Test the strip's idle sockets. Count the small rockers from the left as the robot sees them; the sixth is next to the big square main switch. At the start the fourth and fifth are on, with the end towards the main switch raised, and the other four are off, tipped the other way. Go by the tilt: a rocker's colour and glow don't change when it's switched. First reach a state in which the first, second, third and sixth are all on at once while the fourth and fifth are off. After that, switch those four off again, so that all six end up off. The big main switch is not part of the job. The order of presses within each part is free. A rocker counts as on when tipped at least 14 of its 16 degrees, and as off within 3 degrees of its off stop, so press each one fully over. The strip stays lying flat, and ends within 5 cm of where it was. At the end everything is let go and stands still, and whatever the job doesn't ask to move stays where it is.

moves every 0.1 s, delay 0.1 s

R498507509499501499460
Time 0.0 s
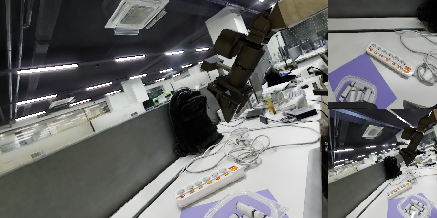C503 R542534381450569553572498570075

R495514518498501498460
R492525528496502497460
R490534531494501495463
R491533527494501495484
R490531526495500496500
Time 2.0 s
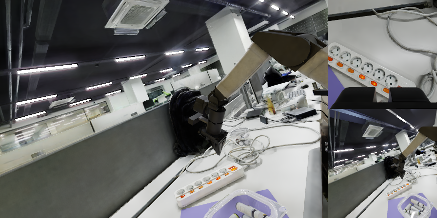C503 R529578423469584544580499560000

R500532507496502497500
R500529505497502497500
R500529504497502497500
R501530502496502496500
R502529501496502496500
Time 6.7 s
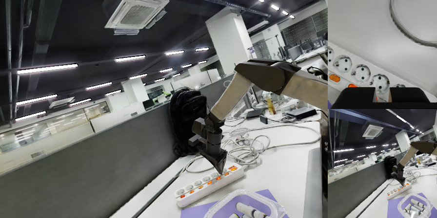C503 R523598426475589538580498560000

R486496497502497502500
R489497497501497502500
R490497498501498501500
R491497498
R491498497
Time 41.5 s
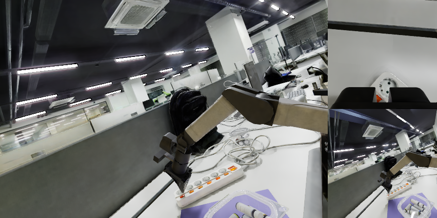C503 R479597418453579540563497578000

R497496502
R497497502
R497496502
R498498501
hold
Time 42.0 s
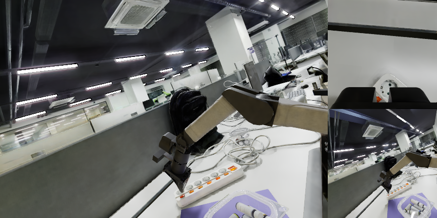C503 R478596418452578541563497578000

hold
hold
hold
R501506500499500499500
R502513499498500498500
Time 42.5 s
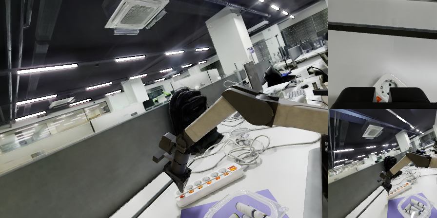C503 R478597418453578541563497578000

R505523497497500497500
R508530494496500496500
R511536492495500494500
R515546489494500492500
R516549488493500492500
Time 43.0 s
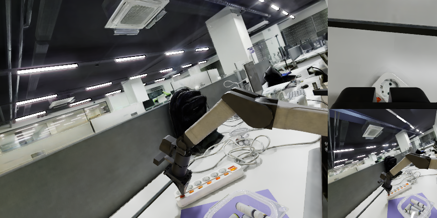C503 R479599418454579540563497578000

R517552487493500491500
R511533491495500494500
R506515496498500498500
R502498499500500500500
R499482501502500503500
R497474503503500504500
R496466503503500505500
R502457502504500505500
R506447501504500505500
R519441497503501504540
R529441495502502503540
R532450495501503502540
R537460495500504501540
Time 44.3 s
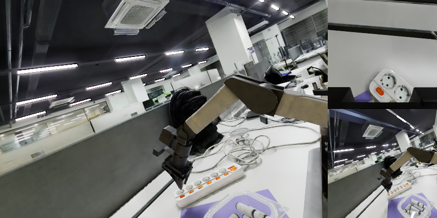C503 R483588415453578541563497578040

R544469495499504499525
R545473494499504499513
R545473493499505500500
R546471491499505500500
R543472491500504501500
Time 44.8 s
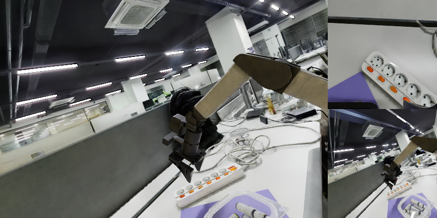C503 R500582411459582540567497574074

R544473491500505501500
R546476490500505500500
R544479490500505500500
R545481489500505501500
R547482488500506500500
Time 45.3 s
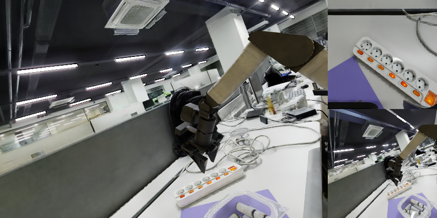C503 R516577407463584541571497570074

R546484489500506501500
R545484489500506501500
R546486488500507501500
R543487488500506501500
R532489490501504501500
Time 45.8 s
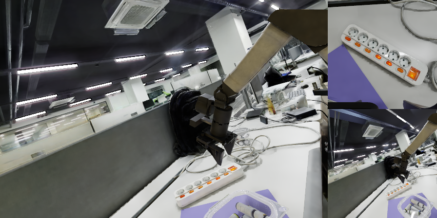C503 R531574404468585542576497565074

R527491491501504501500
R526493490501504501500
R526494491501504501500
R523492493501504501500
R521492494501504502500
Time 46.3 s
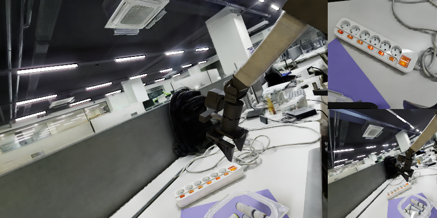C503 R539573401470585543579497561074

R518493494501503501500
R518494493501503501500
R517495493
R518495492
R516494493
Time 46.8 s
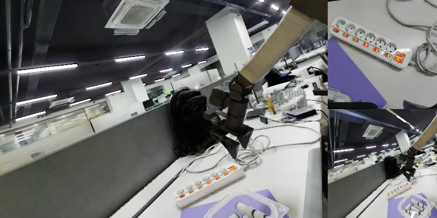C503 R544573400472585544581497559074

R512494494
R510494495
R509495495
R509496495
R508496494
R508496494
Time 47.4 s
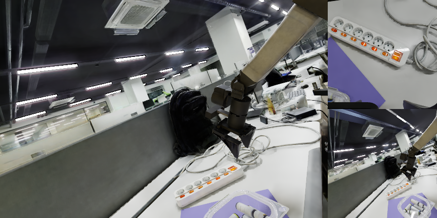C503 R545572400472585544581497558074

R506495497
R503497499
hold
hold
hold
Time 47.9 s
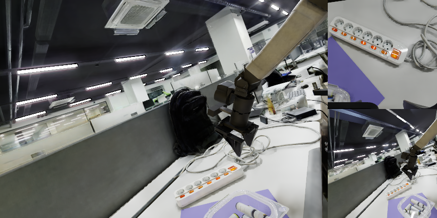C503 R547571399471585545582497558074

hold
hold
hold
hold
hold
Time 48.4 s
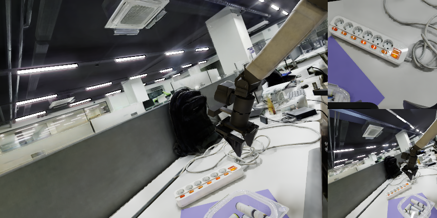C503 R547571399471585545581497558074

hold
hold
hold
hold
hold
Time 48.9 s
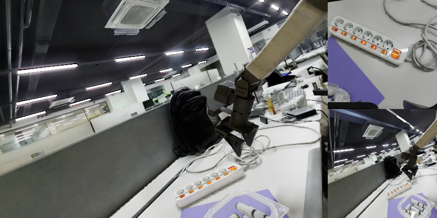C503 R547571399471585545581497558074

hold
hold
hold
hold
hold
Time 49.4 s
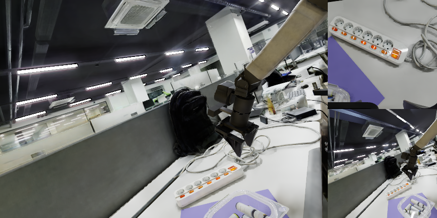C503 R547571399471585545581497558074

done
